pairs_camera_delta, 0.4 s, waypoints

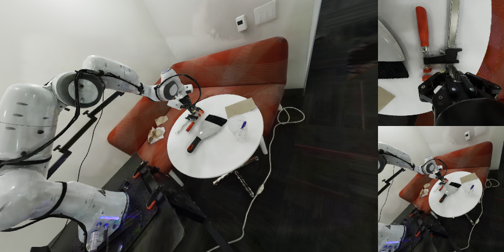R 28 -100 939, 46 60 66, -64 -29 71, 20. Camera 574, -48 -60 -64

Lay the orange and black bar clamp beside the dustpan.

position x=+6 y=-2 z=+0 rotation rx=+0.3 ry=+2.2 rz=+0.1 grip=-15
